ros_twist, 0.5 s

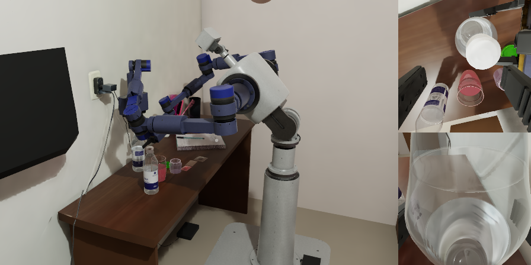R 668 96 144, 19 92 -34, 98 -20 0, 66. L 664 124 258, -1 0 -100, -32 -95 0, 55. Base. Camera -253 1620 847, 34 -87 -34, -93 -36 0

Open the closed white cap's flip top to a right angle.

right_twist: {linear: {x: 0.000, y: 0.004, z: -0.004}, angular: {x: 0.00, y: 0.00, z: 0.05}}
right_gripper: {position: 0.025}
left_twist: {linear: {x: 0.003, y: -0.006, z: -0.003}, angular: {x: 0.01, y: 0.04, z: -0.01}}
left_gripper: {position: 0.054}
cmd_vel: {linear: {x: 0.000, y: 0.000}, angular: {z: 0.000}}
